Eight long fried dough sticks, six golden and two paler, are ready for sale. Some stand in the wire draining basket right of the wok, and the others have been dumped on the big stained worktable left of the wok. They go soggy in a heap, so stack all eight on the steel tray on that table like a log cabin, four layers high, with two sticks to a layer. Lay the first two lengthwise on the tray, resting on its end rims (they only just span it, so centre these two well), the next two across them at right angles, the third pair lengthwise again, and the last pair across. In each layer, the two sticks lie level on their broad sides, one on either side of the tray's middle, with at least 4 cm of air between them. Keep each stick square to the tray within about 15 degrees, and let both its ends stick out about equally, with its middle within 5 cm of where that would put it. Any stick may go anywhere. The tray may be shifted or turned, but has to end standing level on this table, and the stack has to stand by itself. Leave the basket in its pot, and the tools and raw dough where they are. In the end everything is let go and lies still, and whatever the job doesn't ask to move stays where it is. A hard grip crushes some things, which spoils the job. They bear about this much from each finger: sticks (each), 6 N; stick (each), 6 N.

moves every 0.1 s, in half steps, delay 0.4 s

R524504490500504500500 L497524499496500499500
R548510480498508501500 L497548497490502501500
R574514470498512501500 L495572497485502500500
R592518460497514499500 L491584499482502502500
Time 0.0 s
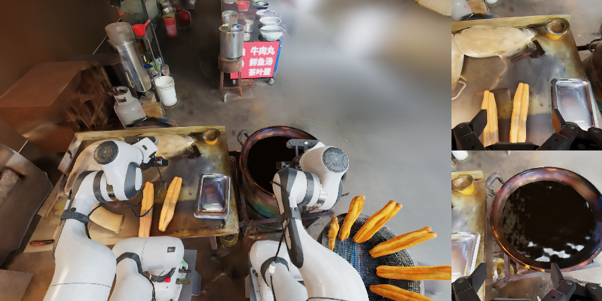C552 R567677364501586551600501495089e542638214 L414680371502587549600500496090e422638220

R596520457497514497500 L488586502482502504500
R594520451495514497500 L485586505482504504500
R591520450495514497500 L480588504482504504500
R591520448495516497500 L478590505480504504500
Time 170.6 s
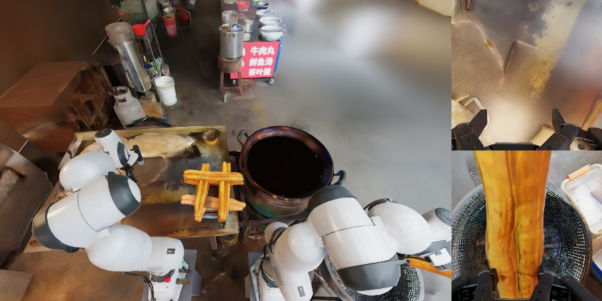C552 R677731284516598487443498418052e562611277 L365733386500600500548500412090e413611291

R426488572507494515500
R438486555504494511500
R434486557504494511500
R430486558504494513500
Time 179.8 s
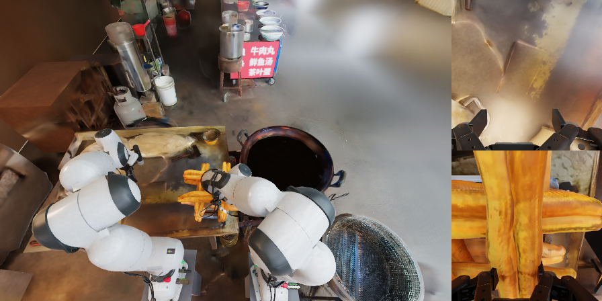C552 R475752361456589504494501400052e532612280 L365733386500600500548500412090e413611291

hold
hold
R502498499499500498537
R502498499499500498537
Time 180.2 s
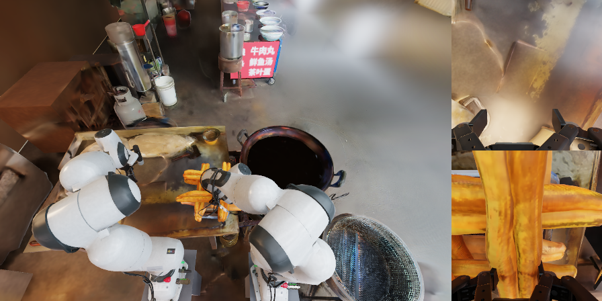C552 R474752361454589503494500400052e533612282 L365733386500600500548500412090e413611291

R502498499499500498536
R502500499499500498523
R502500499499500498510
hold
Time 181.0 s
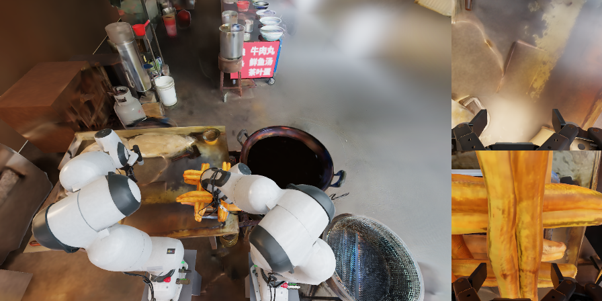C552 R473752361454589503494500400089e533612282 L365733386500600500548500412090e413611291

hold
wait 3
R502476499
R502452499
R502416499
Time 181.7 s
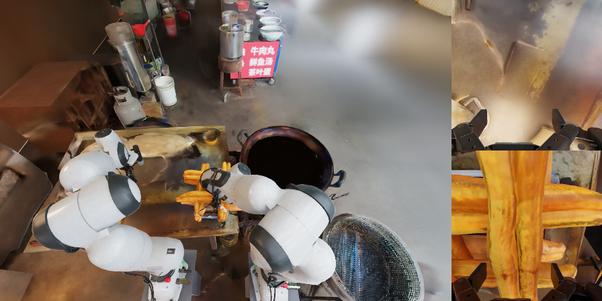C552 R474752361455589503494500400089e532612281 L365733386500600500548500412090e413611291

R507386502
R521362514
R533350523508500498500
R544352539506500498500
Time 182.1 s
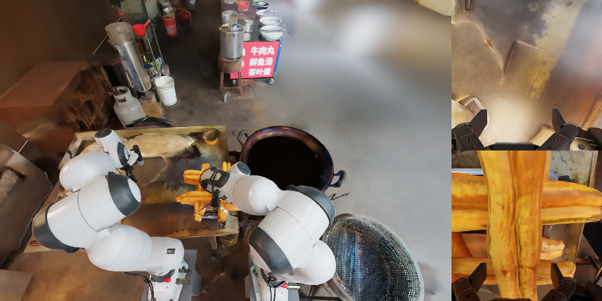C552 R473749361454589501494498400089e532612279 L365733386500600500548500412090e413611291

R549358549
R553372561
R555382568
R548402566
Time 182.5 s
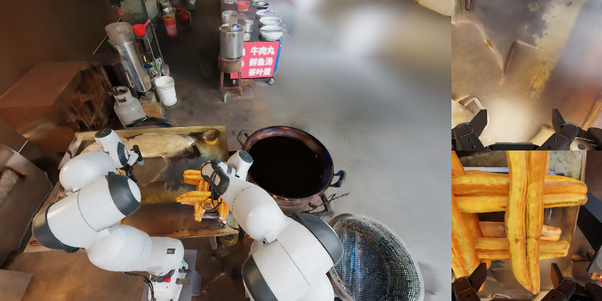C552 R475732364455589501494498400089e528614263 L365733386500600500548500412090e413611291

R540414559500498506500
R521446540498498507500
R505470522498496507500
R495490510497496505500
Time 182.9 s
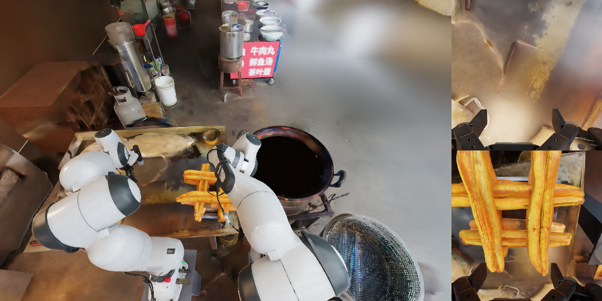C552 R484713373457590504493501400089e527615257 L365733386500600500548500412090e413611291

R493498504495496506500
R493498504495496506500
R493496504497496505500
R494496506497496505500
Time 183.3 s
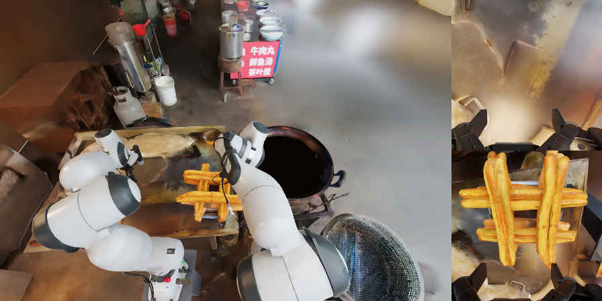C552 R488704378457590505493502400089e527615258 L365733386500600500548500412090e413611291

R495496506
R499498504
hold
hold
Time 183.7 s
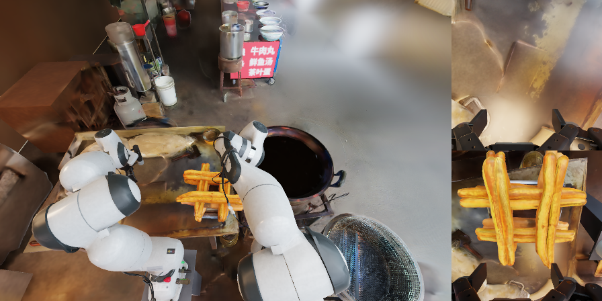C552 R488704378456590504493501400089e527615259 L365733386500600500548500412090e413611291

hold
R499500496
R499498496
hold
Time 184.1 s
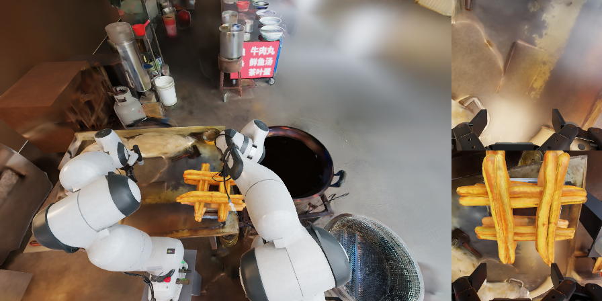C552 R488704379455589502493499400089e528614261 L365733386500600500548500412090e413611291

hold
hold
hold
hold
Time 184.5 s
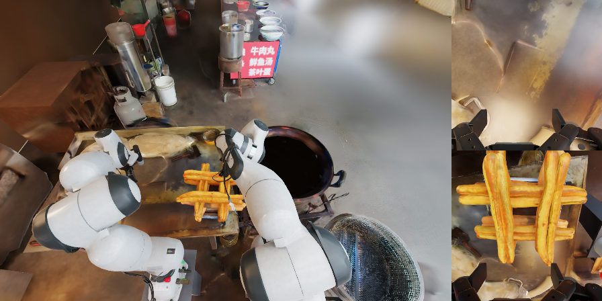C552 R487704379455589502495499400089e529614262 L365733386500600500548500412090e413611291

hold
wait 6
R501504497
R501504497
R501504497
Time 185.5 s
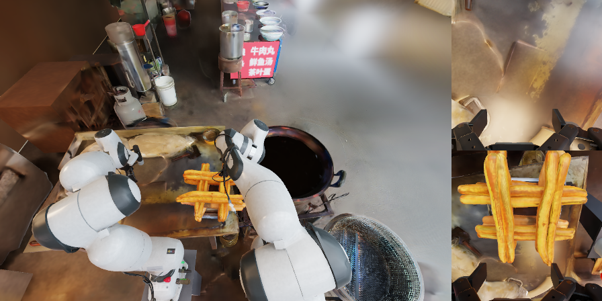C552 R487704379455589503495500400089e528614261 L365733386500600500548500412090e413611291

done
